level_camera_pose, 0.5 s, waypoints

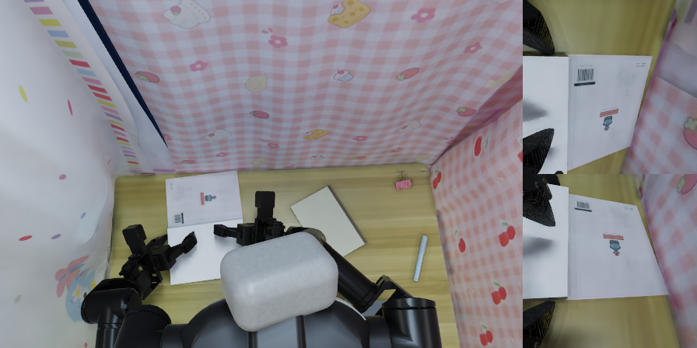R -116 1275 276, -53 77 35, 84 52 14, 92. L -262 1280 255, 30 69 66, 92 -40 1, 92. Camera 1298, -1 94 33, 100 1 0
R471819319447577535584552514092 L435820314530569566592460501092

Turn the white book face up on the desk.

R468814318446576534584553515092 L438816314531569565591459501092
